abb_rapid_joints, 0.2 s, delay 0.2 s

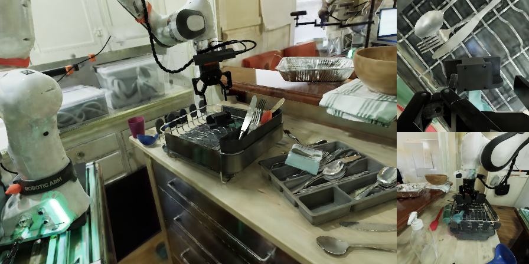R joints 39 15 -22 -119 -5 132 -54, 557 144 183, 3 -16 -99, -96 27 -7, 68. Camera 182 -657 484, 31 85 -43, 92 -39 -10
MoveAbsJ [38.5,14.7,-21.9,-119.4,-4.6,132.0,-54.0], vmax, fine, tool0;
g_MoveTo 68.3;

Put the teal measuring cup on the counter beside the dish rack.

MoveAbsJ [35.8,20.5,-19.9,-118.2,-0.9,136.9,-62.2], vmax, fine, tool0;
g_MoveTo 76.2;
